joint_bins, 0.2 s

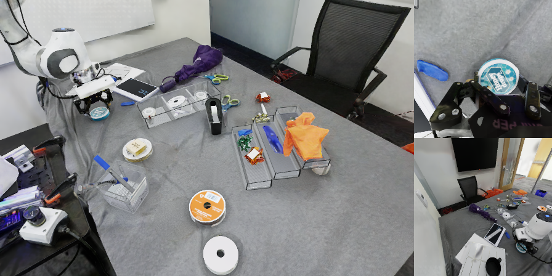R joints 27 24 2 -149 -6 172 -63, 366 211 9, 0 0 -100, -100 -8 0, 75. Camera 284 -741 613, 39 62 -68, 82 -58 -5

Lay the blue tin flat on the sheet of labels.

125 109 133 127 131 111 127 102
